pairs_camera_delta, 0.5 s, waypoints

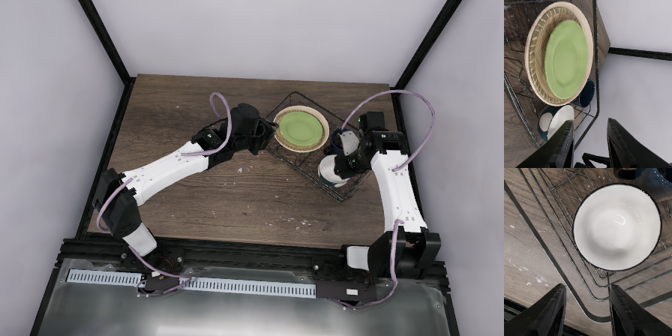R 272 5 903, -15 24 96, 94 -26 22, 31. L 62 -113 886, 64 -27 72, 38 -70 -60, 24. Camera 990, -1 -46 -89

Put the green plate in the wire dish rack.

R: position x=-1 y=-1 z=+1 rotation rx=-0.2 ry=+0.0 rz=-0.1 grip=+1 | L: position x=-6 y=+13 z=+11 rotation rx=-1.7 ry=-1.9 rz=+0.9 grip=+1
